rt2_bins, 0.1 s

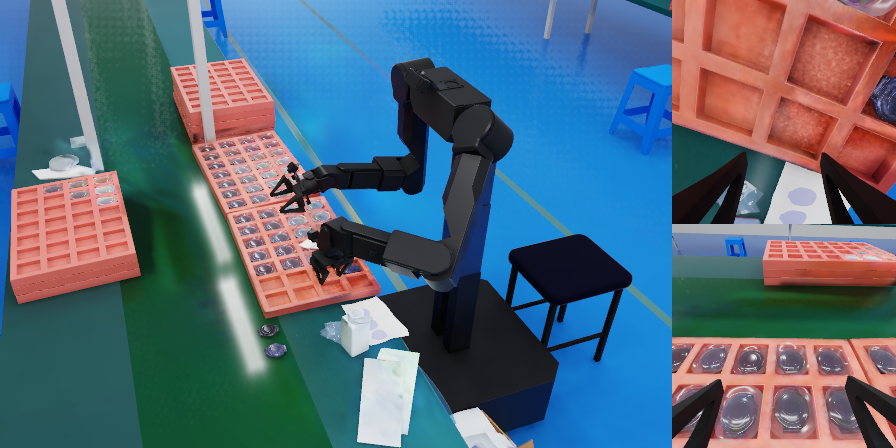R 446 -223 124, 94 3 -34, 4 -100 2, 99. L 396 134 75, 7 -8 -99, -95 -32 -4, 60. Camera 862 1487 1235, -28 -78 -56, -94 34 0

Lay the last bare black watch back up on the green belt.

0 128 128 128 128 128 128 3 117 121 129 127 128 145 98
